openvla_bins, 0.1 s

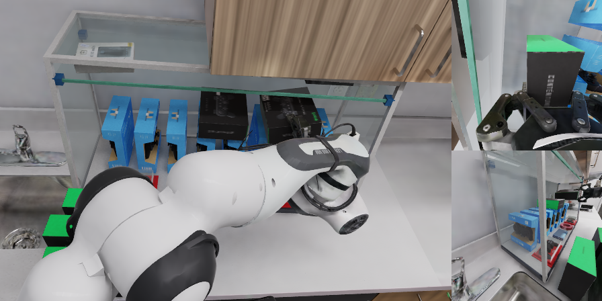R 177 -65 961, -24 -64 73, 10 73 67, 60. Camera 923, 10 -70 -71

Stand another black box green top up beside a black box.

127 132 119 126 131 122 64
